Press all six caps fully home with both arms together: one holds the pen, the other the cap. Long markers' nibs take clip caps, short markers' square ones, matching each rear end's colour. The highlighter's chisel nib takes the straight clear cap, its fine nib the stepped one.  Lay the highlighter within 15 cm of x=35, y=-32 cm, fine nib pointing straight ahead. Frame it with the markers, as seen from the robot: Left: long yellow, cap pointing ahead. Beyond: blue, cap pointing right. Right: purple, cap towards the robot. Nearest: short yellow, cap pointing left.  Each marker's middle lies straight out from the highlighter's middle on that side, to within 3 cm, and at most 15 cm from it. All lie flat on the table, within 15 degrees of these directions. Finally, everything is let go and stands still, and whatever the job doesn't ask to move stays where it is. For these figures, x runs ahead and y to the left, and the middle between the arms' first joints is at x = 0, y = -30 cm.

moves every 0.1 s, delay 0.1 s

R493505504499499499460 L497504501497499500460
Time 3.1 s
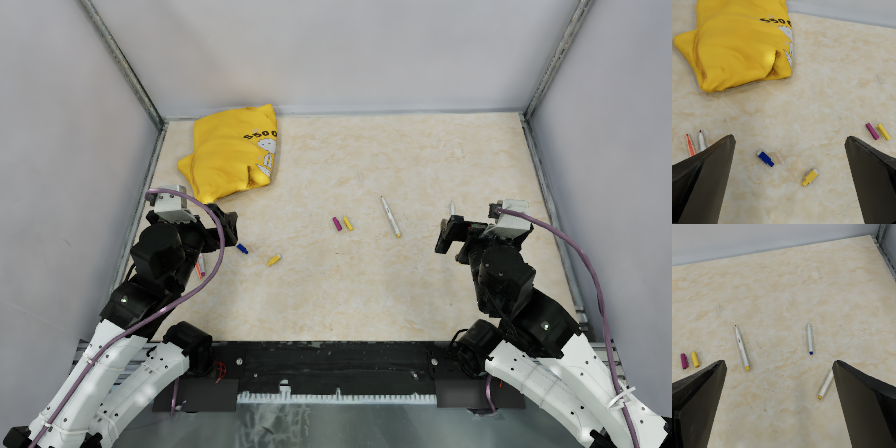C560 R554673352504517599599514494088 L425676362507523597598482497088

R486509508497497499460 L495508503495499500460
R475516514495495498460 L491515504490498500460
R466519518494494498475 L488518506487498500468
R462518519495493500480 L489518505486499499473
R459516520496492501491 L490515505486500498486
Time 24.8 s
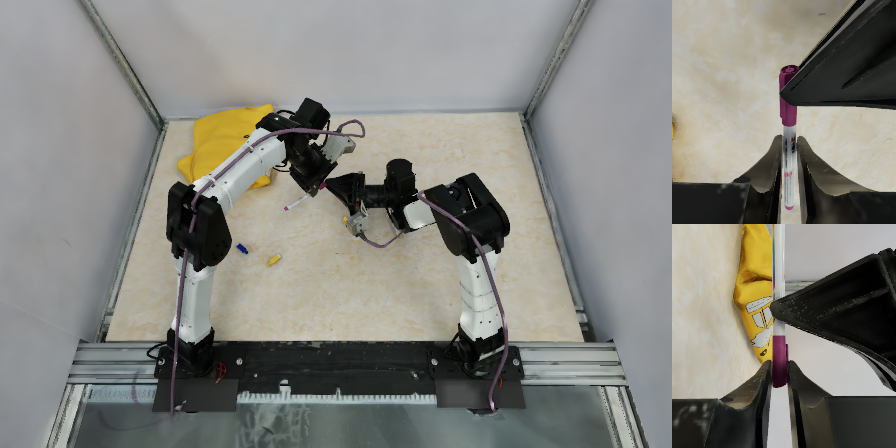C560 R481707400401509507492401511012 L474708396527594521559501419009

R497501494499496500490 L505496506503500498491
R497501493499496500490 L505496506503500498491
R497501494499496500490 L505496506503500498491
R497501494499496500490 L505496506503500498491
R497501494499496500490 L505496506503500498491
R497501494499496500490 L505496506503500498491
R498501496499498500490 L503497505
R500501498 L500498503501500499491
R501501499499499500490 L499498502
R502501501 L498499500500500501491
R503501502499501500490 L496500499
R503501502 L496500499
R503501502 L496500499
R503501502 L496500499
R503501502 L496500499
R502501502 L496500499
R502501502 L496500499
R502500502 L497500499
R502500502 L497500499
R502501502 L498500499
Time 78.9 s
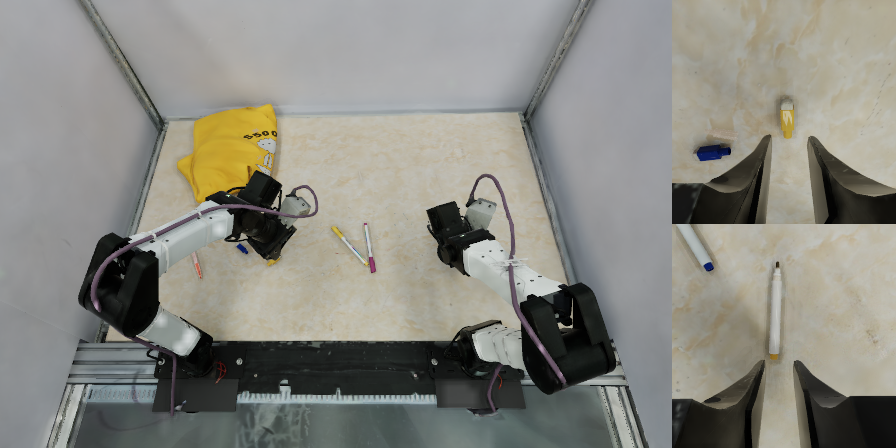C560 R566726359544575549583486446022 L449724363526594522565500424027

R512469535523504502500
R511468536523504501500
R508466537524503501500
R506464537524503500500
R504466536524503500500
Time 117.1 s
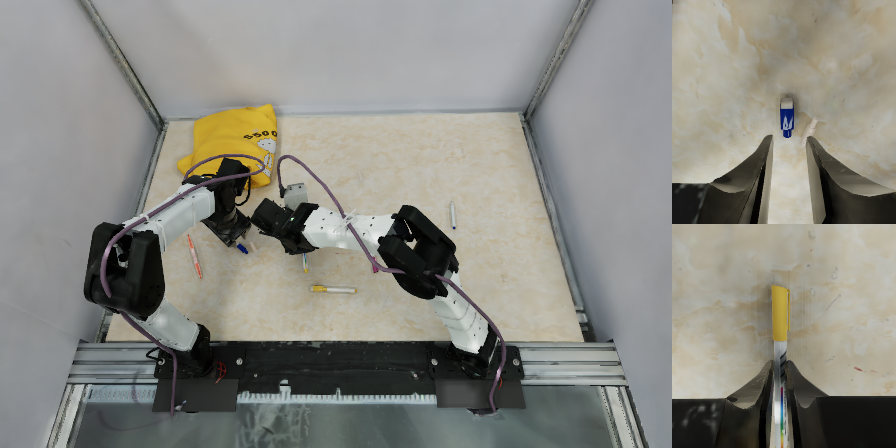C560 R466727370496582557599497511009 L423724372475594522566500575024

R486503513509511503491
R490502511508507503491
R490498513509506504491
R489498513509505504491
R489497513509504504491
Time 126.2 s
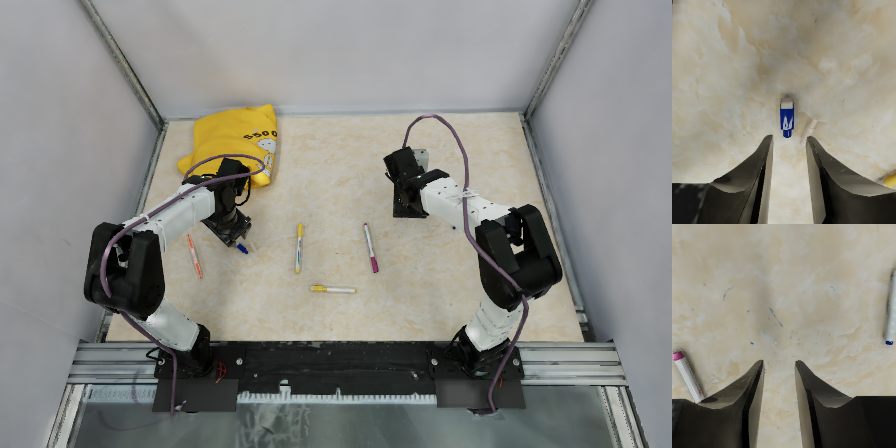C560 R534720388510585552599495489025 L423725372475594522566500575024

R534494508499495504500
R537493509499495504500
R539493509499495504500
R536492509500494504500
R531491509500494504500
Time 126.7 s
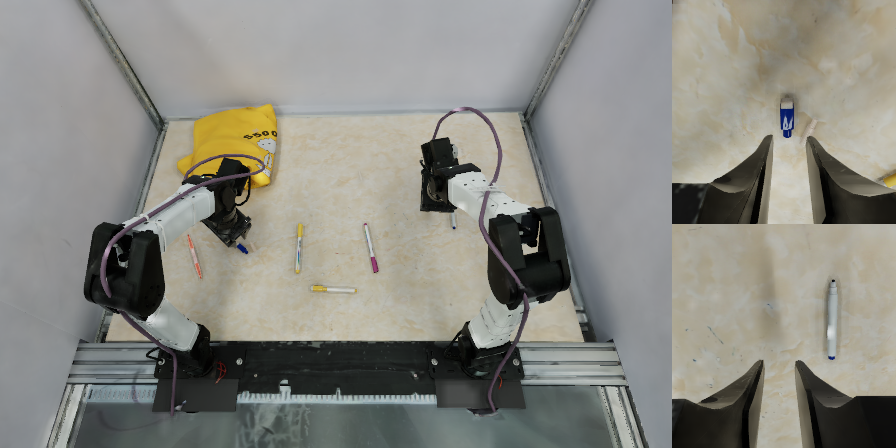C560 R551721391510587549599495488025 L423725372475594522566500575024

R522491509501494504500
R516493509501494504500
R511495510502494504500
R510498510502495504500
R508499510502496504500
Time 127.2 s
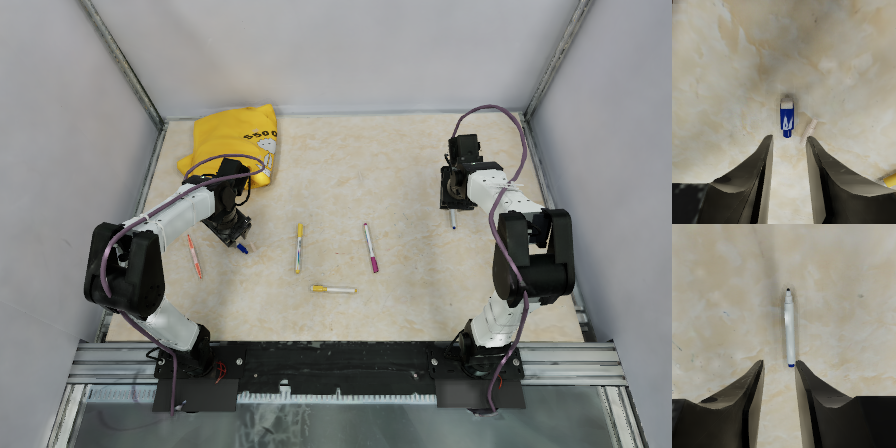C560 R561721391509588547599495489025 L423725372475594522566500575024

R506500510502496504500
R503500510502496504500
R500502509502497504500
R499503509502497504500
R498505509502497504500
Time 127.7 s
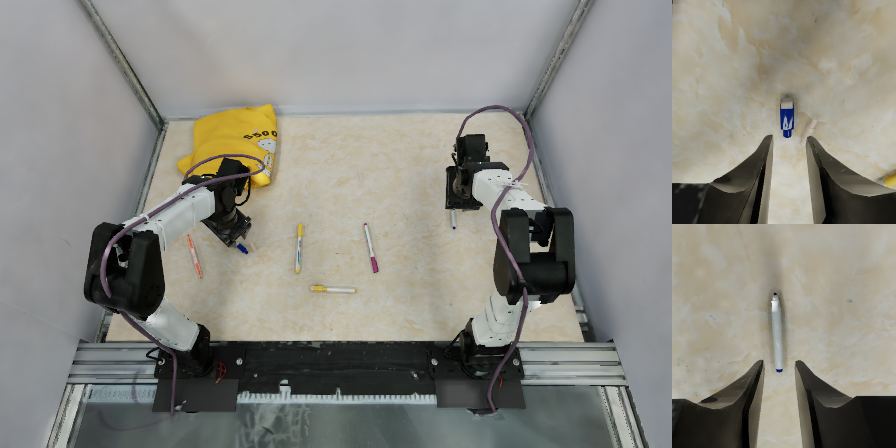C560 R564722392509588547599496490025 L423725372475594522566500575024

R498507507502497504500
R499505506502497504500
R499504504501498504500
R499504502500498504500
R498504502500498504500
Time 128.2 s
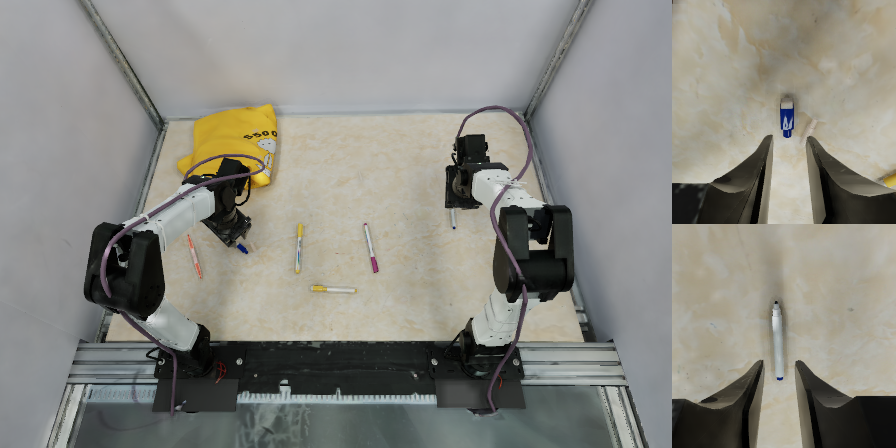C560 R564723393508587548599496490025 L423725372475594522566500575024

R498504502500498504500
R498503502500498504500
R498503501500498503500
R498502501500498502500
R498501501
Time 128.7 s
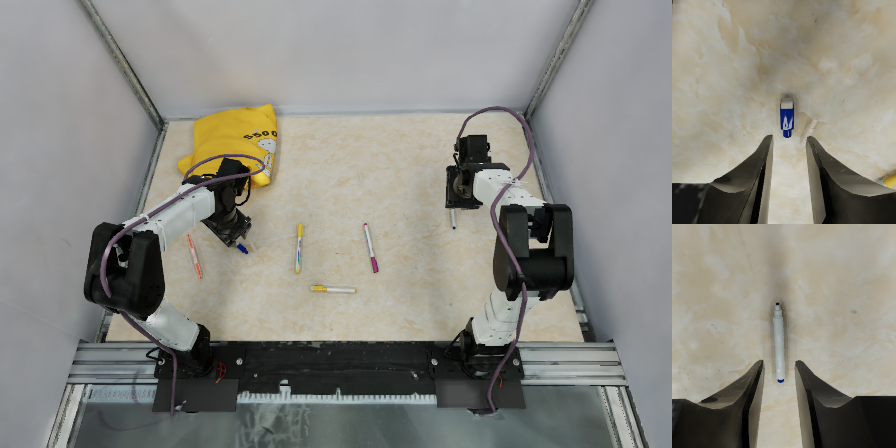C560 R564724394506587548600498491025 L423725372475594522566500575024

hold
hold
hold
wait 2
R502507499 L499506500
R502514499500499500500 L497513500
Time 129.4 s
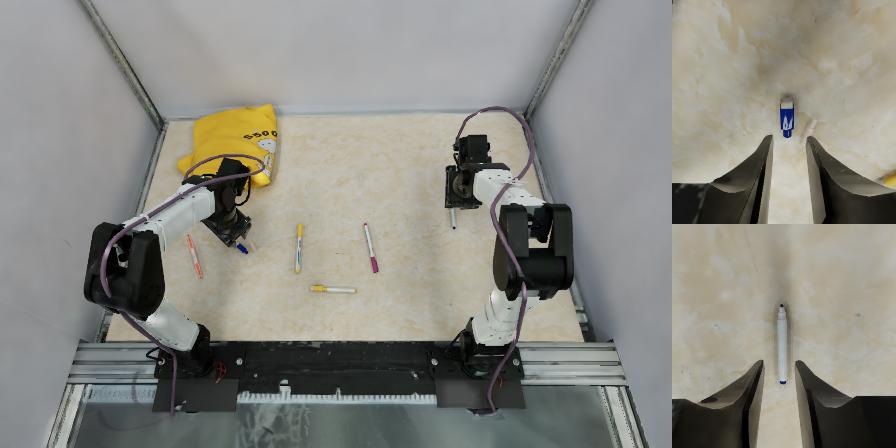C560 R564724394504587549600499492025 L423725372475594522566500575024

R502519499 L496518499
R501518501 L496522498
R500513503 L497522498
R500508505503499500500 L498518499
R500506505 L498515500
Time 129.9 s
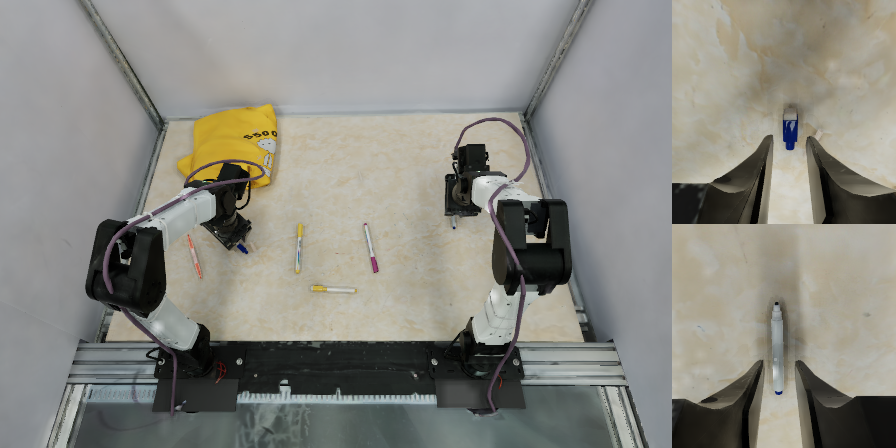C560 R565731393504588547600499493025 L422729372474594522565500576024

R500506504 L498515499
R500507504 L499515499
R500508503 L499516498
R500505503 L499514497
R500503502 L499510497
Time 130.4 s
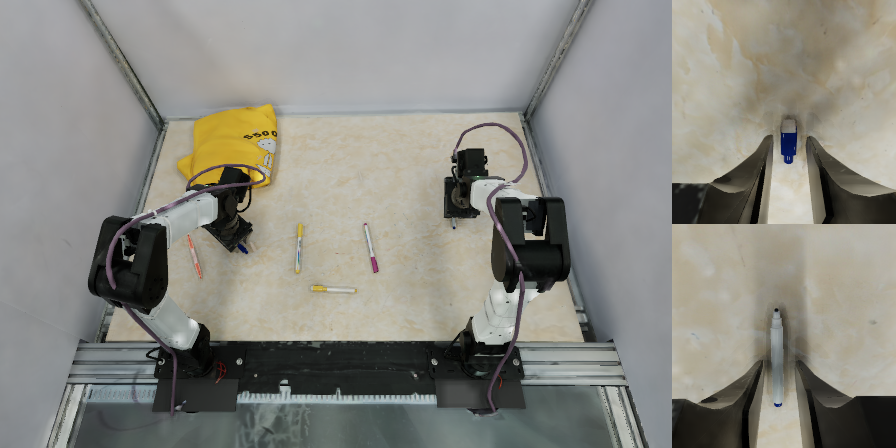C560 R565734393504587548600499493025 L422732373474594522565499576024

R500503501 L499508497
R500503500 L499506497
R499503499 L499506497
R499503499 L499506496
R499503499 L499506496
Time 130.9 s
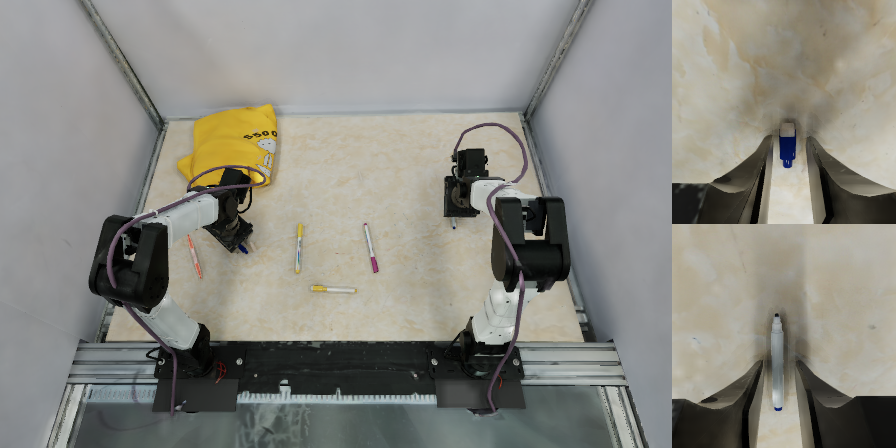C560 R565734394504587550600499493025 L422733373474594523565499576024

R499503499 L499504497
R499503498 L499502499
R499503498 L499502499
R499503498 L499502499
R499503498 L499502499
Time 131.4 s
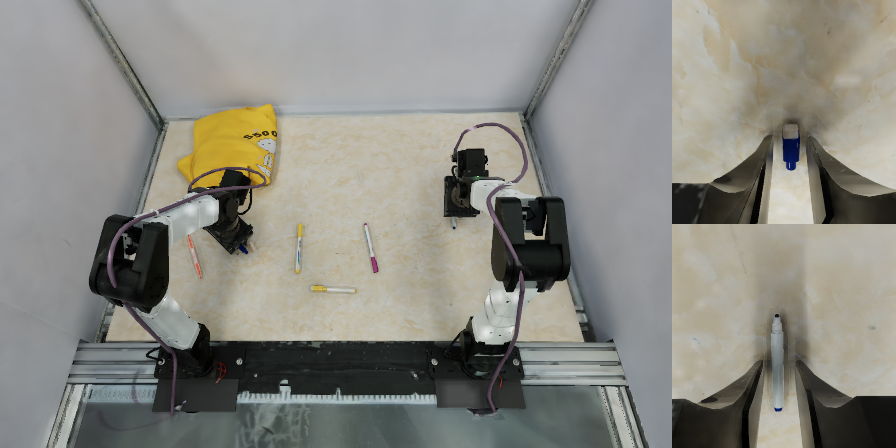C560 R565734394504587550600499493025 L422734372475594522566500575024

R500503498 L499502499
R499503498 L499502499
R500503498 L499502499
R500503498 L499502499
R500503498 L499502499
R500503498 L499502499
R500503498499500500474 L499502499499499500475
R500503498499500500474 L499502499499499500475
R500503497498500500484 L499502498499499501485
R499503496498500501492 L499502497499499501488
R499503496498500501492 L499502497499499501488
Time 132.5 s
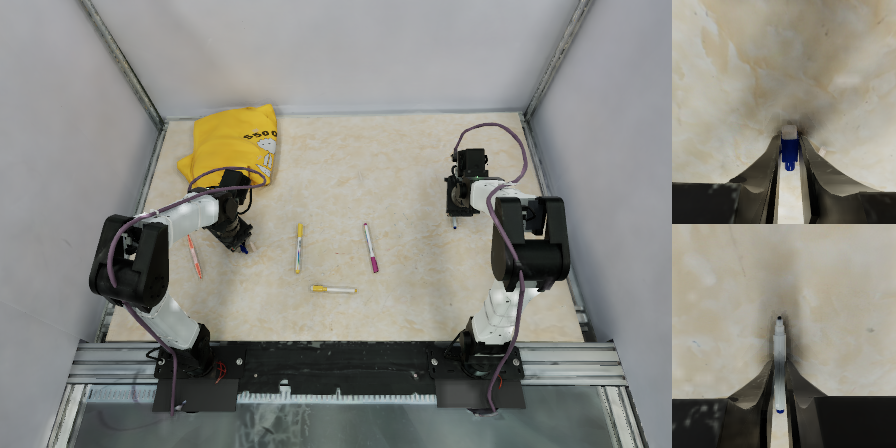C560 R565734395504586550600499493008 L422734373475594523566499575012

R499503496498500501492 L499502497499499501488
R499503496 L499502498
R499503496 L499502498
R499497496 L499496498
R499491496 L499491497
R499478496 L499477498
R499465496 L499464499
R494456493498498502492 L505455502502500499490
R490447494500496504492 L512449510507500496490
R479447491502492507492 L527453512513501492490
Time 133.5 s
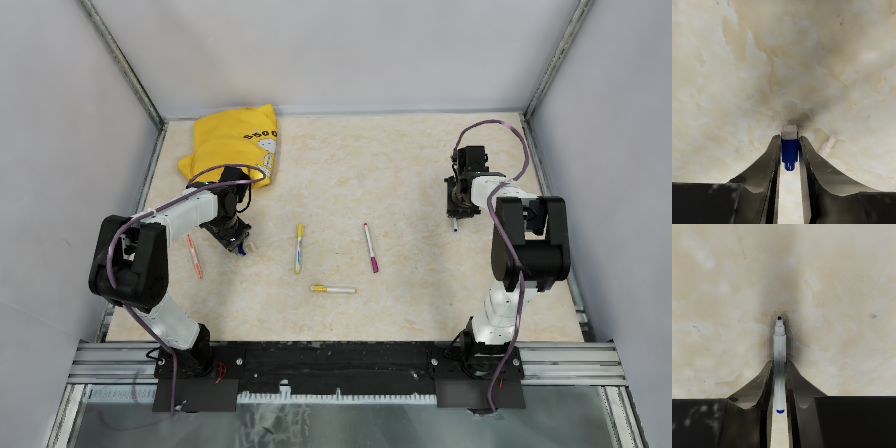C560 R564732391503590544600500494008 L422730371473595518565504576012

R470450487503489511492 L539460512515501489490
R470458487503489510492 L542468511515502488490
R465464484503487512492 L547472514516501485490
R462466482502486513492 L548473516518500483490
R467469484503488511492 L544474517518500484490
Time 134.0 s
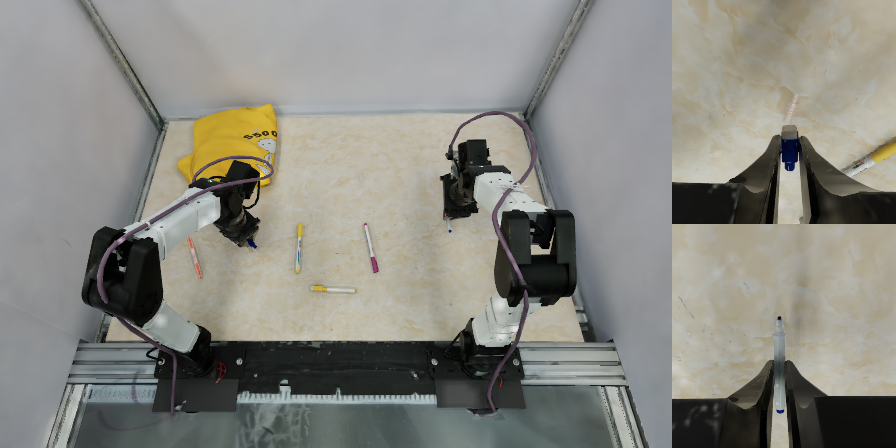C560 R556724386489591541599511503008 L432723372481594527567492574012

R464470479502486512492 L548474516518501483490
R461471475501485513492 L550473516519501483490
R464473477501486513492 L546475515517501484490
R462472475501486514492 L549473515518501483490
R460472474500485515492 L550471517519501481490
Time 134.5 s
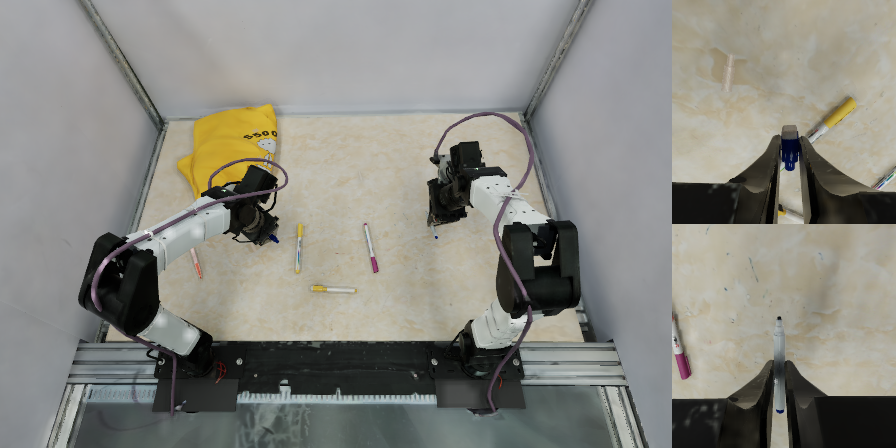C560 R545720379471589535596525516008 L446720374493591540566474570012

R464473476501486513492 L546471516518501482490
R462472475501486514492 L550469516519501481490
R462472473501486515492 L552466518520501480490
R464473474501486514492 L551466518520501481490
R462471473500485515492 L553465518520501480490
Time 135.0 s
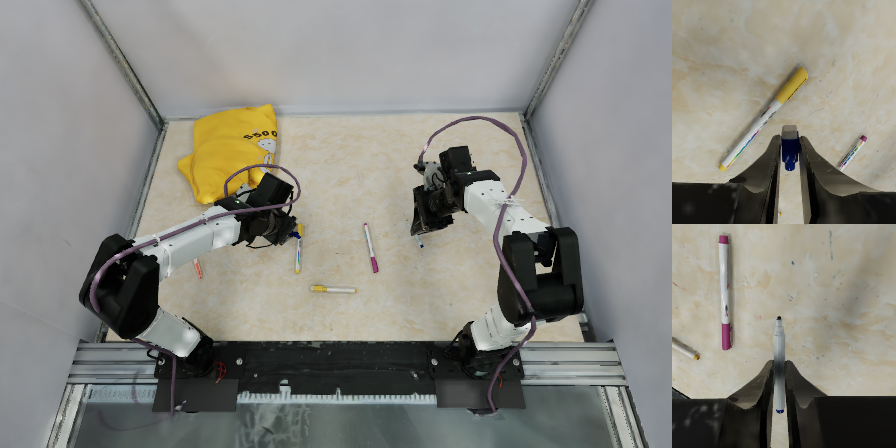C560 R533717371454585526588539528008 L461719375507585552563456564012

R460471471500484516492 L553464520521501480490
R465472475500487515492 L545467518519500483490
R465472474501487515492 L546469518519500483490
R467472475501487515492 L546470518519500483490
R474474480501490512492 L538472516516500485490
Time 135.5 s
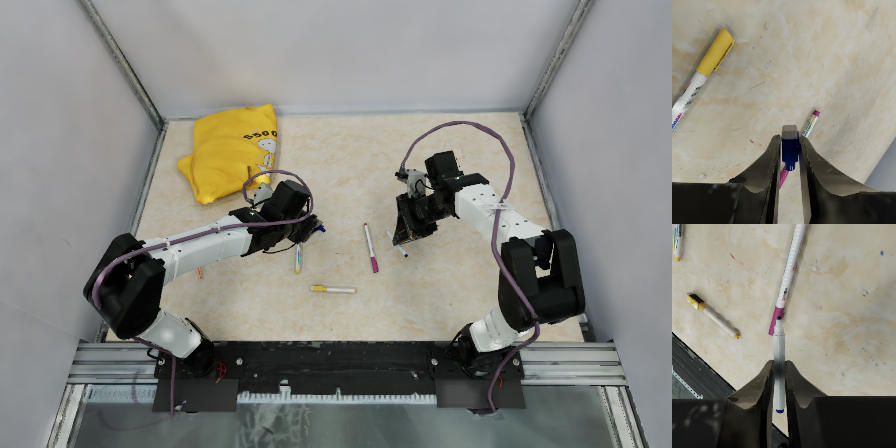C560 R521714363440578515577552538008 L476715378521574564556438554012

R474474488502491511492 L538471514515500485490
R475475494502493510492 L535469514515500485490
R477476497503494509492 L532470511514500487490
R480477502503496508492 L529473506511501489490
R484478507504498507492 L524473502509502491490
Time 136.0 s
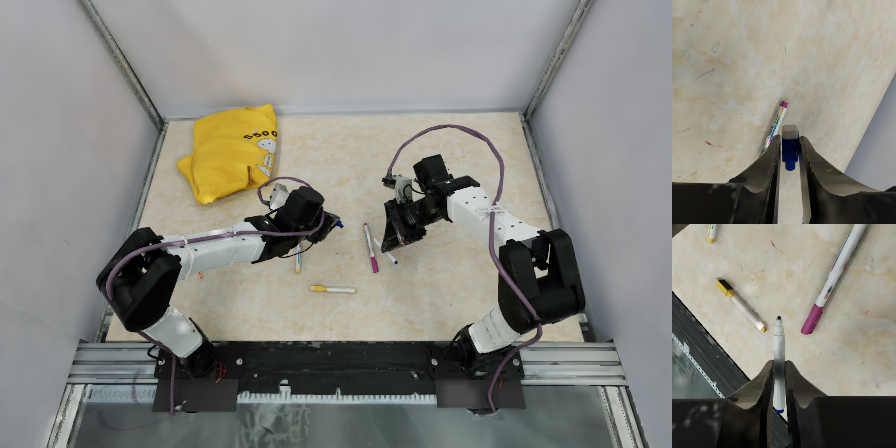C560 R514712358433574507569558544008 L486713380528565570551428547012

R486478510504499506492 L522474500508502491490
R486477511505499506492 L521475500508503492490
R486476511505499506492 L520475500507502492490
R487477509505499506492 L517477501507502493490
R489477508505499505492 L516478500506502494490
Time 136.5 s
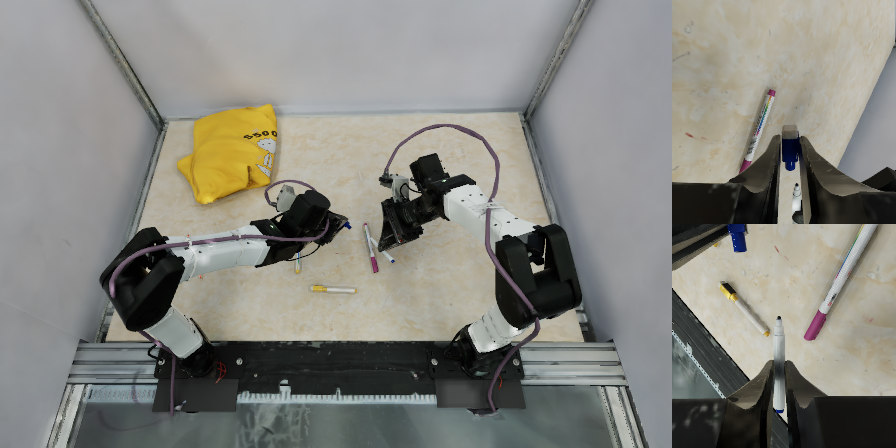C560 R513712359432573506568559543008 L491712378532562571550425543012

R489477507505499505492 L516478500506502494490
R490477507505499505492 L516478499506502494490
R490477506504499505492 L515478500506502494490
R491480505504499505492 L513478502506501493490
R495486502502500504492 L511478504506501493490
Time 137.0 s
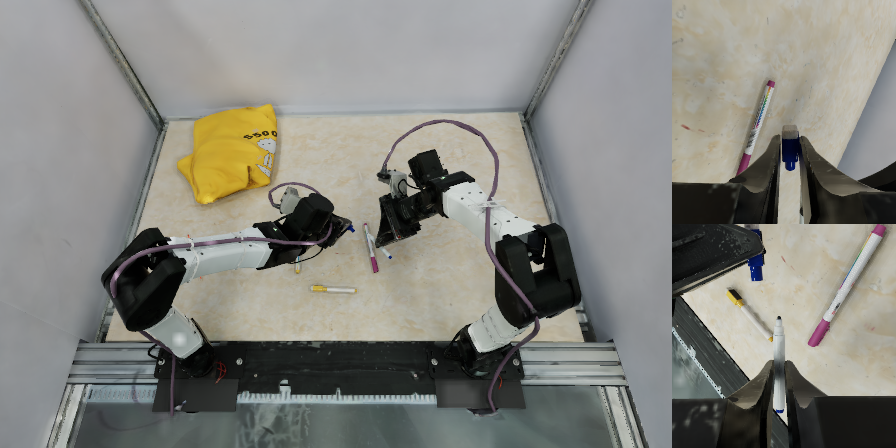C560 R511710361431572507567559545008 L493712376534562571551425542012

R498492499 L510478504506500493490
R500494499 L510479504505500494490
R500495499 L510479504505500494490
R501497500 L509480504505501494490
L507481504504500495490
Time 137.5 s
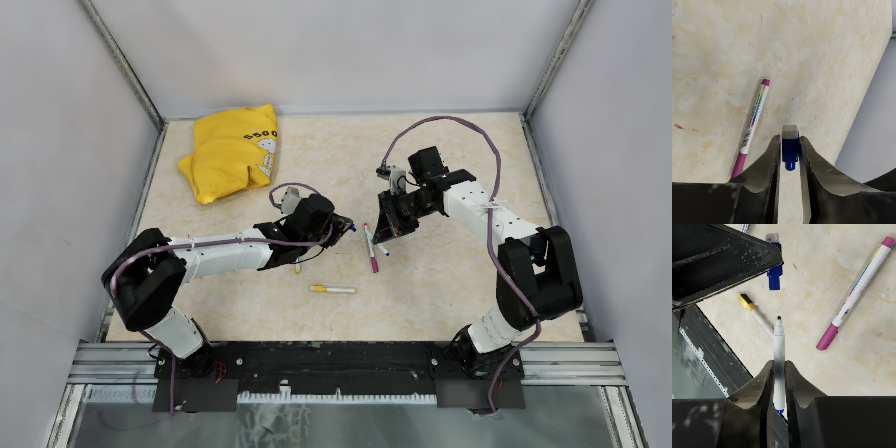C560 R510707361429570508565561546008 L494711376535561571549423541012

L505484503503500496490
R501502500 L503487502502500497490
R501502500 L503487502502500498490
R501502500 L502488502
L502491502
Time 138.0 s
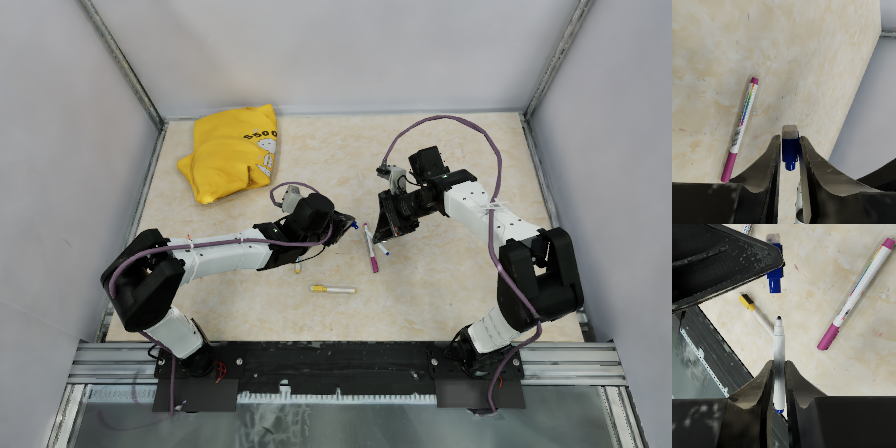C560 R510706361429569509565561546008 L495708377537558573547421539012

L501496501
hold
L499503499
L499503499
L499503499
L499503499
L499503499
L499503499
L500502499
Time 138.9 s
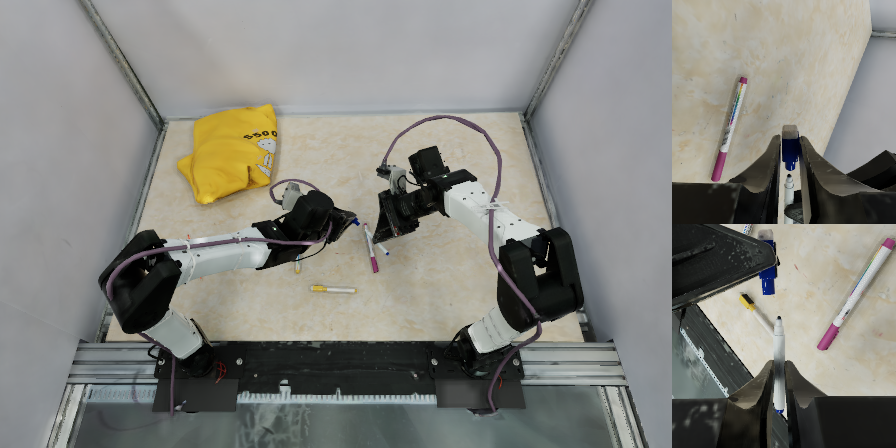C560 R510706361429569509565561546008 L496706377538556574546420538012

L500502500
hold
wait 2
L503502501
L505503501500501500490
L507504500
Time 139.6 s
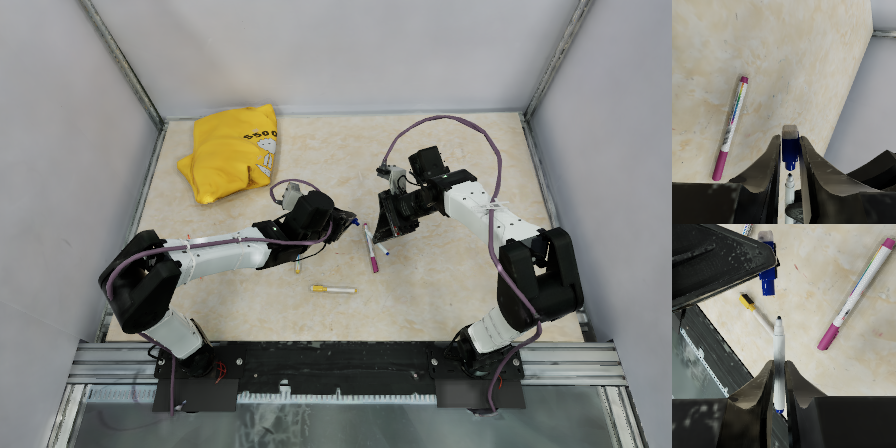C560 R510706361429569509565561546008 L496706377538556574546420538012

L508507498
L508507496499502501490
L506506498
L503505500
L502506500
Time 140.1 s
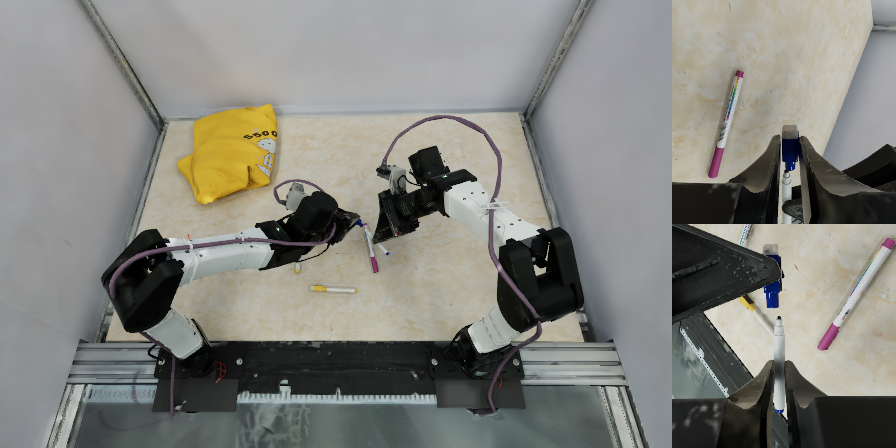C560 R510706361429569509565561546008 L498706376539556573547420537012

L501507500
L501507500
L501506500
L501504500
hold
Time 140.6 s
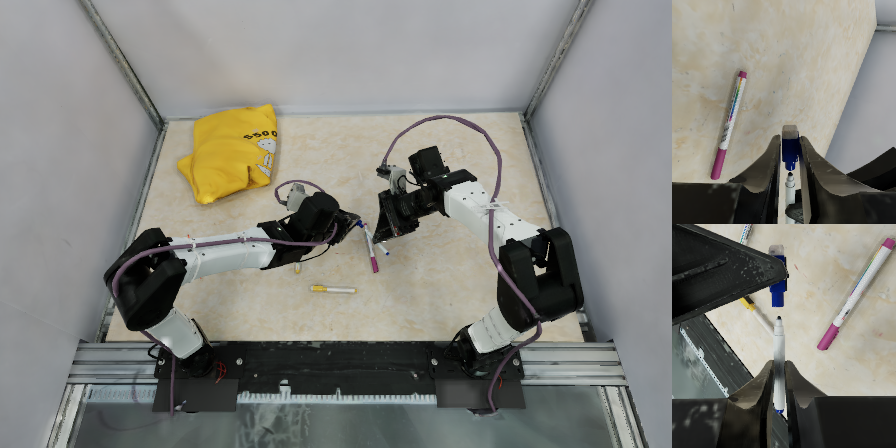C560 R510706361429569509565561546008 L498707376538557573547420538012

hold
hold
L503499498
L505499495500502499490
L505500495
L505500494
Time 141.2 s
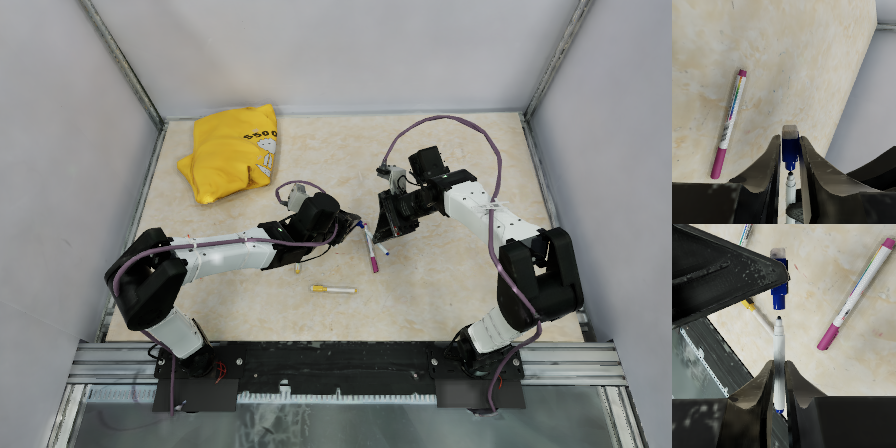C560 R510706361429569508565561546008 L499707376539557572547420537012

L506500493500503500490
L505501493
L503501495
L502500497
L502500497
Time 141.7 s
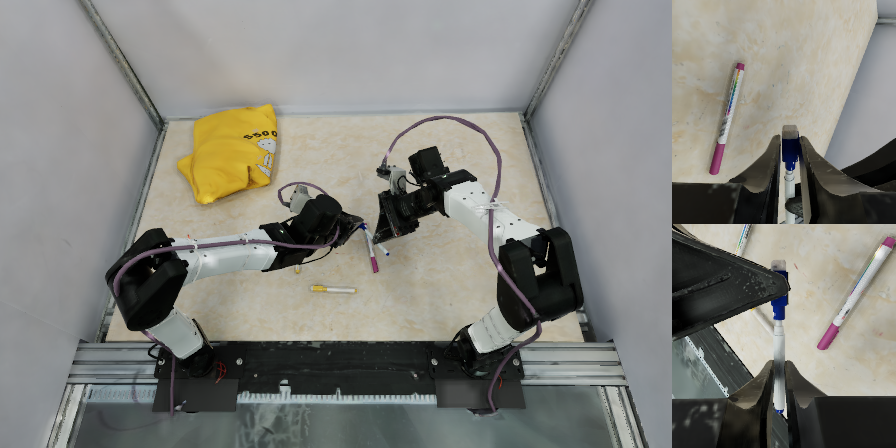C560 R510707361429570508565561546008 L500707375540557572548420537012

L502500497
L502500497
L502500497
L502500497
L502500497
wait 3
L498500501
L498500501
hold
L498500501
hold
L500500499500500499490
R500500501 L501500498499500498490
R499499503502500500492 L503501495498502498490
R498498505503500500492 L504500494498502498490
R498497507504500501492 L506500492498503497490
R497495510505500501492 L508501490497504497490
R497495511506500501492 L508500489497505497490
R497495510506500501492 L508501489497505497490
R497495510506500501492 L508500490497505497490
R497495510506500501492 L508500490497504497490
R497495510506500501492 L508500490497504497490
R497495510506500501492 L508500490497504497490
R497495510506500501492 L507500490497504497490
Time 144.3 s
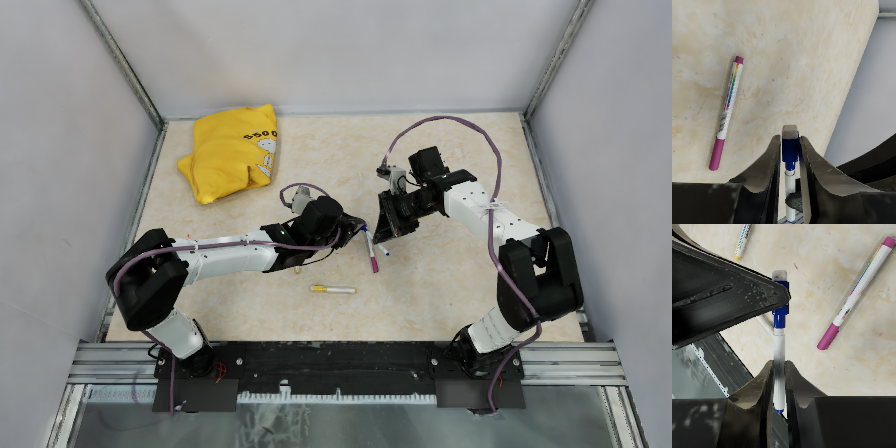C560 R510707361429570508565561546008 L501707373541557571548420536012

R497495510506500501492 L507501490497504498490
R497495510505500501492 L507500491498504498490
R497495510505500501492 L506500492498504498490
R498495509505500501492 L504500494499503499490
R498495509505500501492 L504500494499503499490
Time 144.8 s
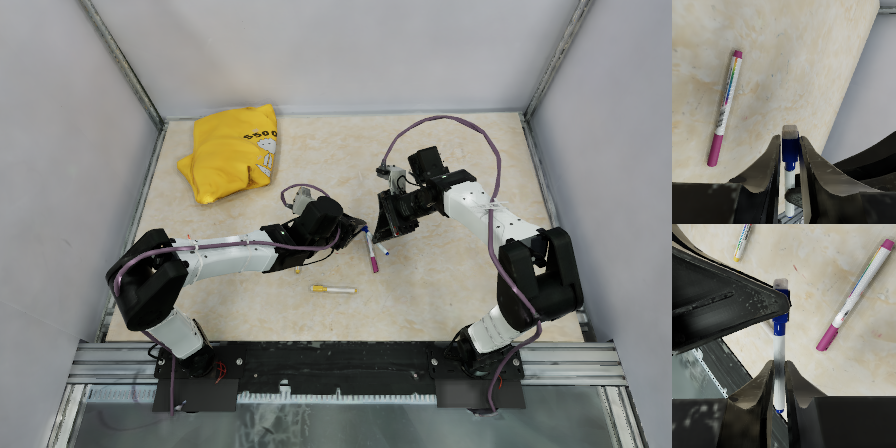C560 R509707362429570509565560546008 L502707373543557570547420537012

R498495508504500501492 L504500494499503500490
R498495508504500501492 L504500494
R498495508504500501492 L504500494
R498495508504500502492 L504500494
R498495508504500502492 L504500495
R498495508504500501492 L503500495
R498495508504500501492 L503500495
R498495508504500501492 L503500495
R498495508504500502492 L504500495
R499496506503500501492 L501500497499501500490
R499497503502500501492 L499500499500500500490
R499498502501500501492 L498500501
R500499500500500500492 L497500503500499501490
R501500498 L495500504501498501490
L495500504
L495500504
L495500504
L495500504
L495500504
L496500504
L496500504
L496500504
L496500504
L496500503
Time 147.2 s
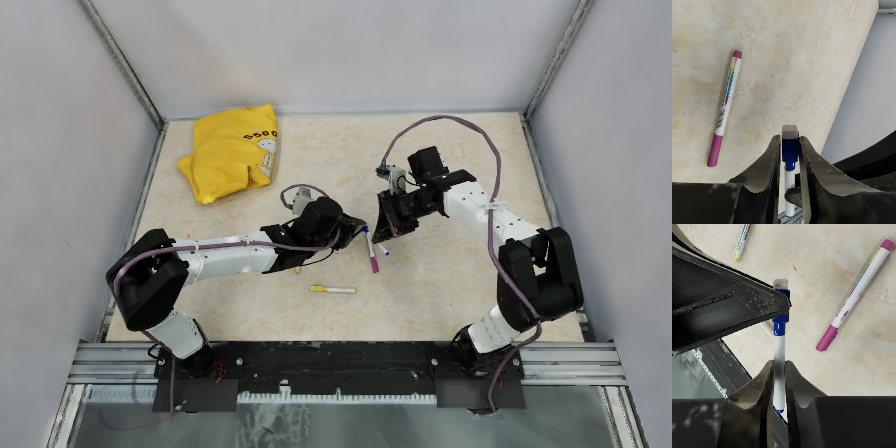C560 R509707362429570509565560547008 L502707373543557570547420537012

R501500498 L496500503
R501500498 L497501502
R501501498 L497501502
R501502497 L497502502
R501502497 L497502502
R500502497 L497502502
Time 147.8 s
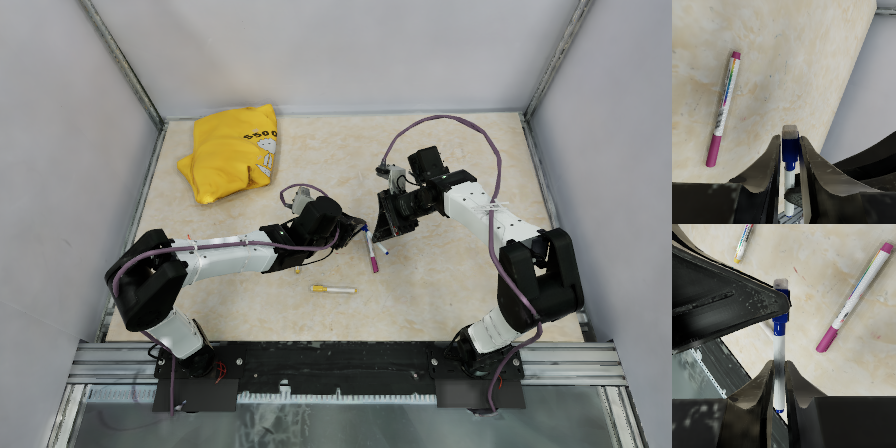C560 R509706362429569510565560547008 L501707373543557570547419536012

R501501497 L497502502
R501501497 L497502502
R501501498 L497501502
R501501497 L497501502
R501501497 L497501502
R501501498498500499516 L498501502
R500501498498500500516 L498501502
R500501498498500500515 L498502502
R501501494496499500500 L498499504
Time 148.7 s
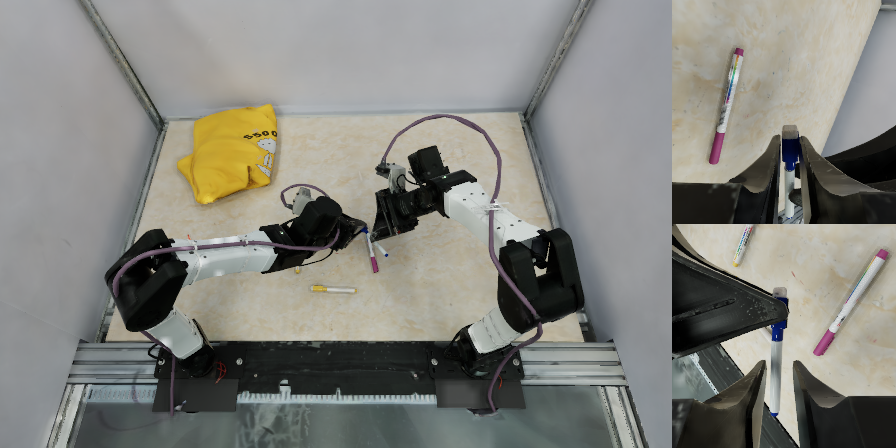C560 R509706363429569512565559549022 L501708372544558569548420537012

R501502492495499499500 L498498505501497500490
R501502492495499499500 L498497505501497500490
R501502492495500499500 L498497505501497500490
R504497494496500500500 L499497505502497499490
R507493496497500500500 L499497505502497499490
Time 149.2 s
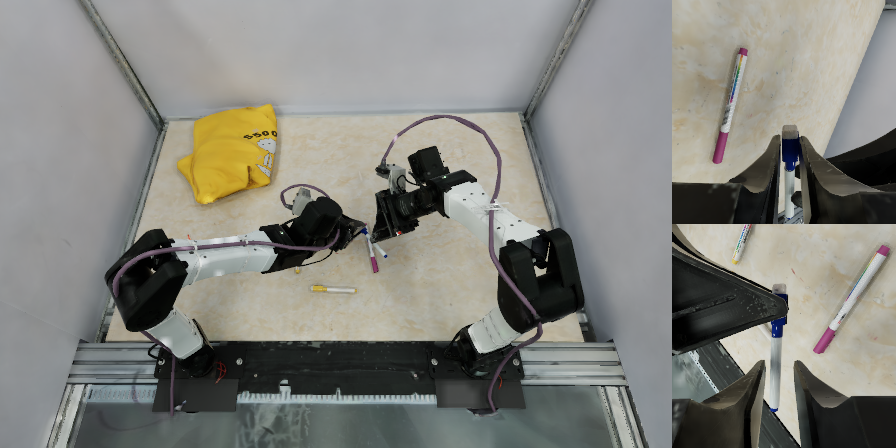C560 R510707362429570510565559548023 L501708372543559569549421537012

R512487499 L500497504
R516480502 L501497503
R516480509501501500500 L502498503501502500490
R513484512502502499500 L502499504502505502490
R509492522502504496500 L503500507504512506490
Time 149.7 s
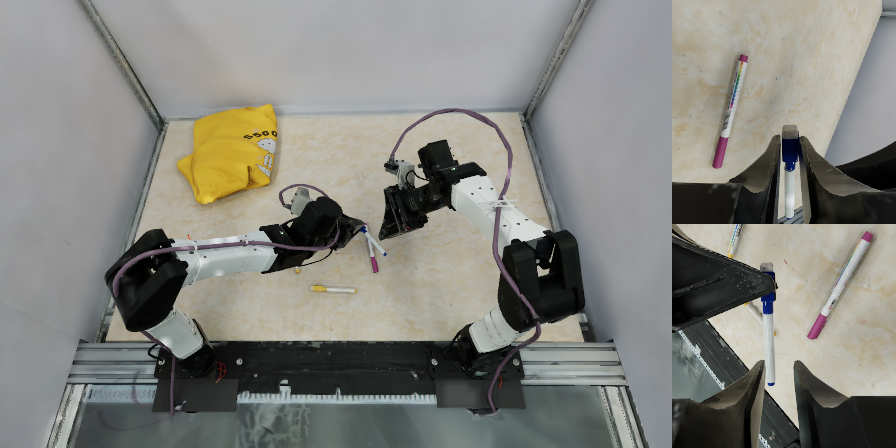C560 R515703363431571510567559546023 L500708373541558570549421537012

R508500533502507493500 L504502507506519509490
R508508541503509490500 L504503511507523512490
R510512545503511489500 L506504512508526513490
R510511546503512489500 L509505510508528514490
R509509550505513489500 L509508508508529515490
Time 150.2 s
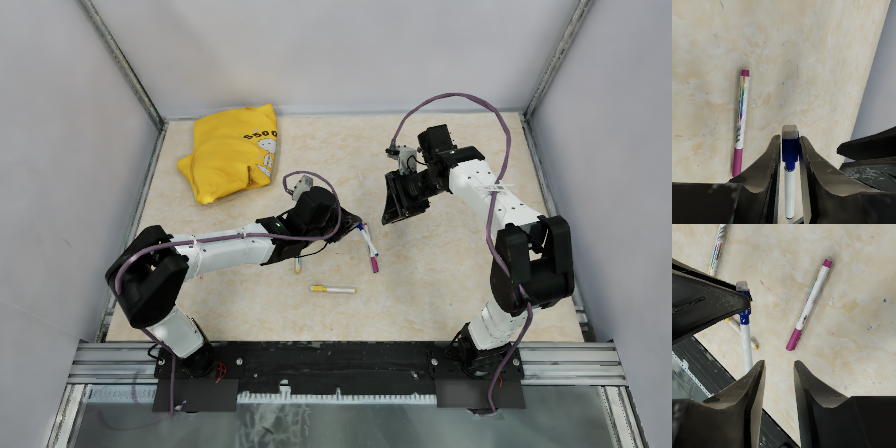C560 R517704374438577516574551543023 L499708376546558567562425522012

R509508552506514489500 L508508507507529516490
R509508552506514489500 L506510506507529516490
R509508551505514489500 L504511505506529516490
R509508552506514490500 L502513504506528516490
R509509553506514489500 L502514504505528517490
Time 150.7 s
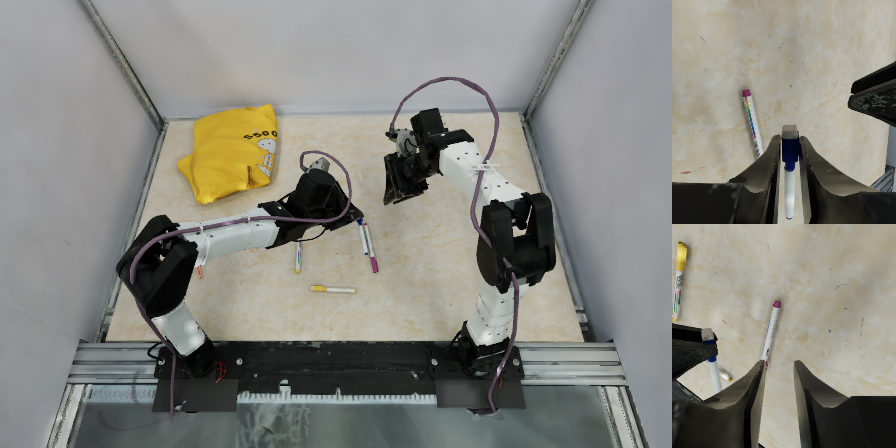C560 R520707390451583526585539536023 L501709381554560559576436495012

R509509554506515489500 L502513504505529517490
R507506542505512491500 L502512502503523512490
R507506539505512492500 L500512502503523512490
R508506539505512491500 L500514501503524513490
R508506546506513490500 L501513504504526515490
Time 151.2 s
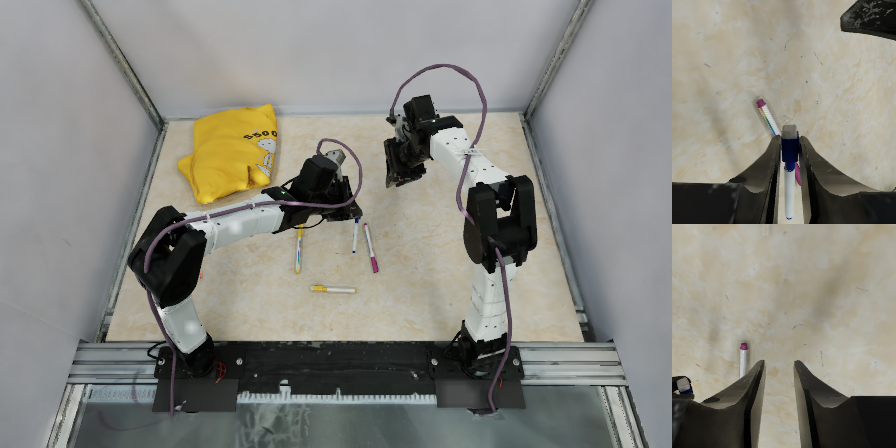C560 R523710405464587534592527528023 L501711384557565550582450471012

R508509548505514490500 L501512506505527515490
R508511545504514489500 L499513505505528516490
R508511543503514489500 L498514504505528516490
R508510544504514488500 L497516503504529516490
R508510545504515488500 L497516503504529516490
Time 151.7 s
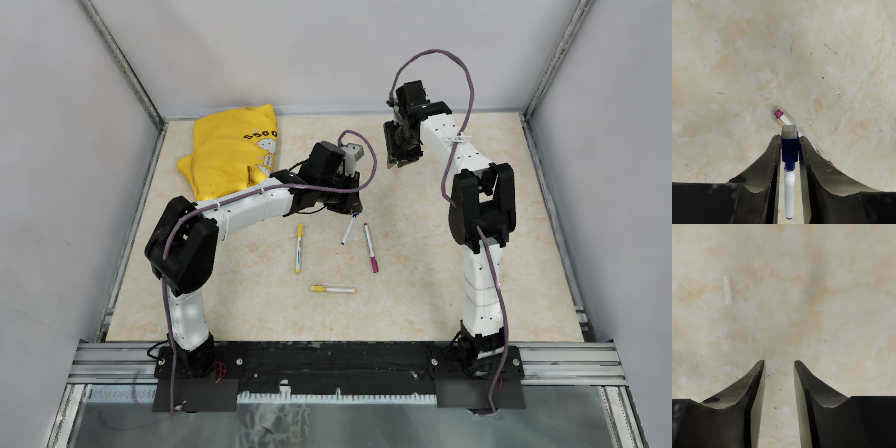C560 R525713422479588543597515518023 L502713388557571542578469446012

R506508530503512490500 L497514500501522512490
R506508525502511491500 L497514500501522512490
R507508520501511492500 L496514500502523513490
R504505521502510493500 L497513503503526514490
R504507517501508494500 L497515504503527515490
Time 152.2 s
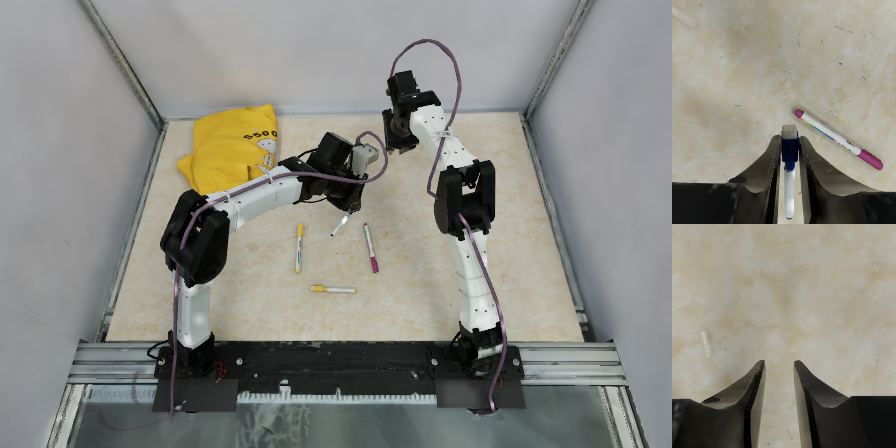C560 R527715435492587549600504509023 L501715391554577534566486426012

R503508506499506495500 L496515503502527516490
R501505502499505497500 L495516502502527516490
R500503500500505498500 L494516501502527516490
R499501501501504498500 L494517500502526516490
R499501503501504498500 L494517501502527516490
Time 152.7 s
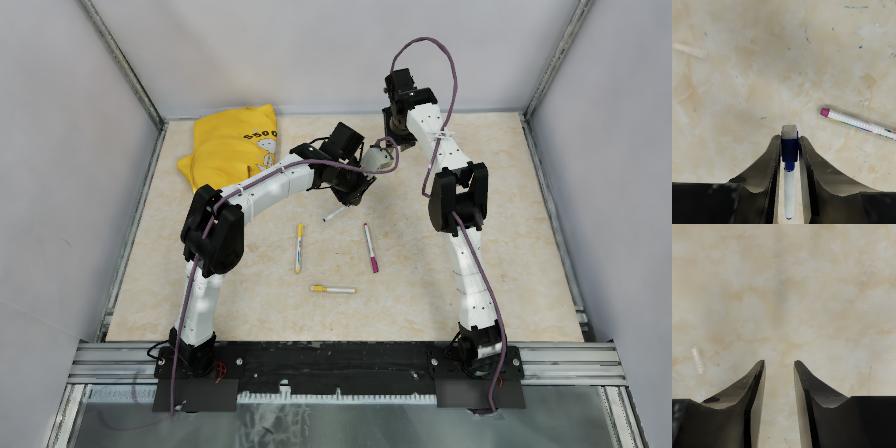C560 R528717437497588548600501505023 L501716395549583527545503411012

R498501502501504499500 L494517501502527517490
R498501502501503499500 L493517502503527517490
R499503501 L492517501503526518490
R501503501 L493522499502524516490
R501503501 L494526498501521515490
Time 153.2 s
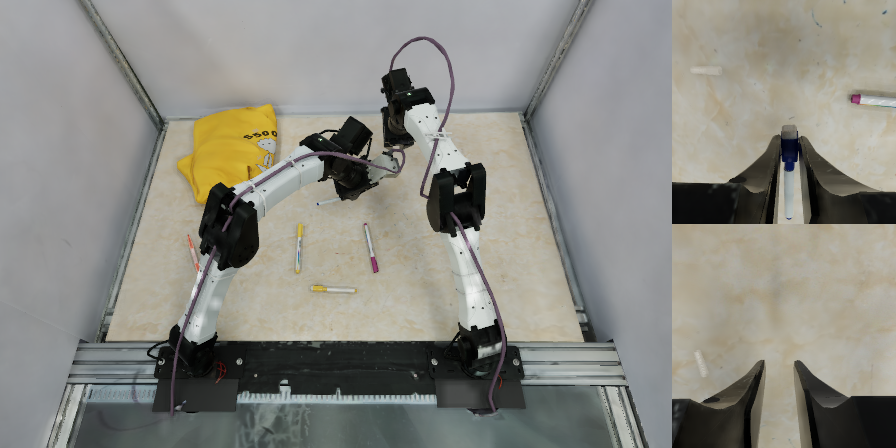C560 R528716438499587549600500503023 L500718400540589523518517403012

R501503501 L496531495499516511490
R501502501 L497532493497511507490
L499529493496507504490
L500527493496505503490
L500527493496504502490
